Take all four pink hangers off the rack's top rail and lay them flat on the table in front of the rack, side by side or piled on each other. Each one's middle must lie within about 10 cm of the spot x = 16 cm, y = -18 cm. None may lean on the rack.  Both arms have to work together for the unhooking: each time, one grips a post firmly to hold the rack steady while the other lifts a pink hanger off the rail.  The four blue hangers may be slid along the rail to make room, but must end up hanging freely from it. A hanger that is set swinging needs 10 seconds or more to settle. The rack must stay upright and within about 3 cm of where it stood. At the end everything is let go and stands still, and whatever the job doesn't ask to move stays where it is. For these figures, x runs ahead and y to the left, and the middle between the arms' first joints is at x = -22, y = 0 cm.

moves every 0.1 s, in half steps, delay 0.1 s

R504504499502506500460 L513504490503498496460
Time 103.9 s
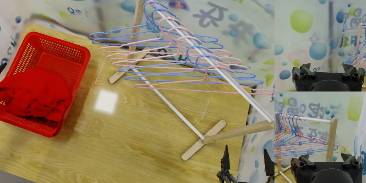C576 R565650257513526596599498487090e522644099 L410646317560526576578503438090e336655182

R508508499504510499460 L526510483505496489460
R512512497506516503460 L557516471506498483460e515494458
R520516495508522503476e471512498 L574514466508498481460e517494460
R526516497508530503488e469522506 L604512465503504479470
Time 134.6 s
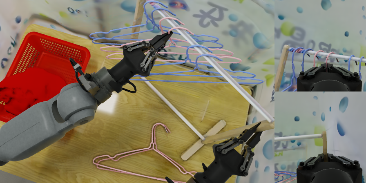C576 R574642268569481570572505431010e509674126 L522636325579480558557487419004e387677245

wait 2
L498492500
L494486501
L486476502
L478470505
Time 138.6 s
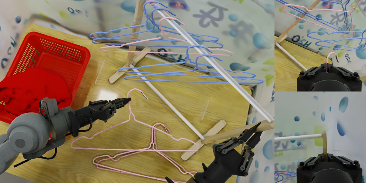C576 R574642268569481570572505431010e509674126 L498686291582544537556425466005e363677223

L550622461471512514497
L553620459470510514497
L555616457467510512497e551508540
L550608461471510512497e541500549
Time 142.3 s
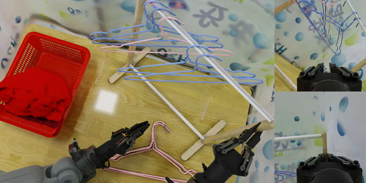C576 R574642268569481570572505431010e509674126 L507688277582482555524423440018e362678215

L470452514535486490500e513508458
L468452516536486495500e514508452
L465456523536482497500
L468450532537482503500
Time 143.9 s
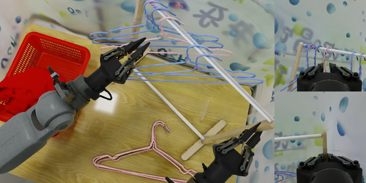C576 R574642268569481570572505431010e509674126 L508639323578478558557486419018e377680233

L515492520
L507500509
L504502503
hold
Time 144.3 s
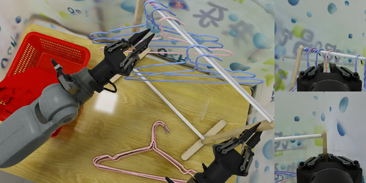C576 R574642268569481570572505431010e509674126 L510638326578478559557486419018e381679237

hold
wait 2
L506498503
L511496509
L518494514500500502500
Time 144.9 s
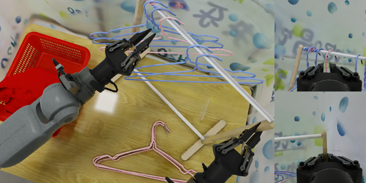C576 R574642268569481570572505431010e509674126 L511638326578478559557486419018e382679238

L525494519
L523492519e512490533
L518496516e506488531
L511498511
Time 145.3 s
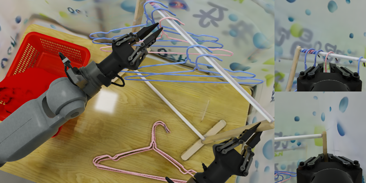C576 R574642268569481570572505431010e509674126 L515637329578479559557486419018e385678242

L509500507
L505500505
hold
hold
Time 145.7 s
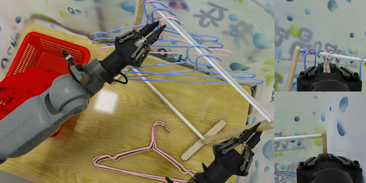C576 R574642268569481570572505431010e509674126 L517636331578479559557486419018e386677244

hold
hold
L500500500500500500482
L500498500500500500482
L500498500500500500491
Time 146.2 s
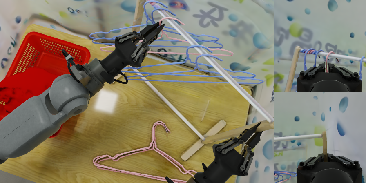C576 R574642268569481570572505431010e509674126 L517636331578479559557486419004e386677244

hold
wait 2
L498492500
L494486501
L486476502
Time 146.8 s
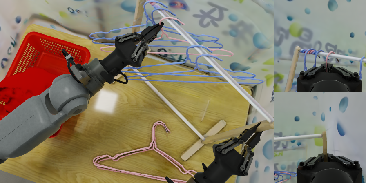C576 R574642268569481570572505431010e509674126 L517636331578480559557486419004e385677244

L478472503
L468468504e470488514
L462466503e465488512
L452466504
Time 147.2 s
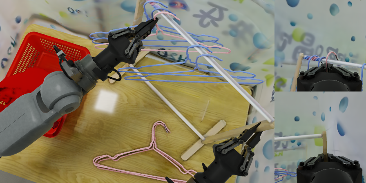C576 R574642268569481570572505431010e509674126 L511631332578480559557486419004e381676246

L446468503
L452480504
L464486501
L482494500
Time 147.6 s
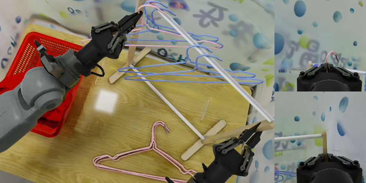C576 R574642268569481570572505431010e509674126 L503626333578479559557486419004e376674246

L494498499
hold
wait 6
R500500500500500500536 L486496498496500499497
R500500500500500500536 L471494494492500497497
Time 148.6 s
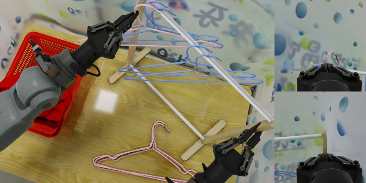C576 R574642268569481570572505431015e509674127 L501626332578480559557485419004e373674244

R500504500500500500530 L445488495487498496497
R500508500498500500511 L427486497483496494497
R500508500 L399480501479492491497
R500506500 L385480500474492487497
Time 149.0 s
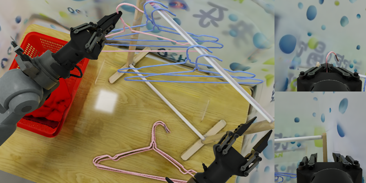C576 R574642268569481570572505431045e509674127 L489624331577484562557474422004e367674239

L397494485470494488497
L417508468468498490497
L455532449467502494497
L479548444467504496497
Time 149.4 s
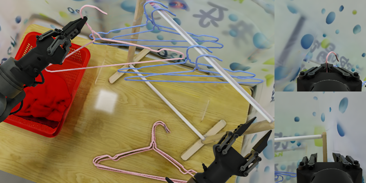C576 R574642268569481570572505431045e508674126 L470627326574494567556451433004e358674227

R493504495 L514570438468508500497e471490463
R489504489 L531584442468508504497e469486482
R479504480 L547598442470510506497
R472506473 L553600445471510508497
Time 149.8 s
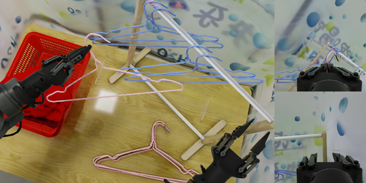C576 R572643267569481570572504431045e508673124 L474640315577508563554439442004e354673221

R468510470 L556606447469510510497e503502506
R468510470 L556604449471510510497e498496518
R475508475 L554606449471512510497
R482506482 L552606447471514510497
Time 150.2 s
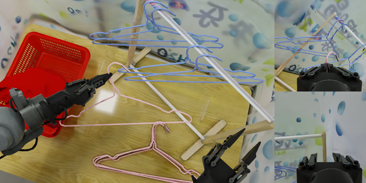C576 R566644261569481570572504431045e504669118 L486663303581527552554430452004e356674222

R491502489 L550604449471514512497e511502523
R496500497 L548604452471512512497e508498533
L547608458473512511497
L547612458473512511497
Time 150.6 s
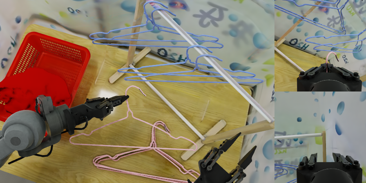C576 R565645259569481570572504431045e503667116 L496683292583542537554426461004e360675226

L549614459471510512497
L552612461471510514497e536504542
L554610461470510514497e537500556
L552610463472512516497
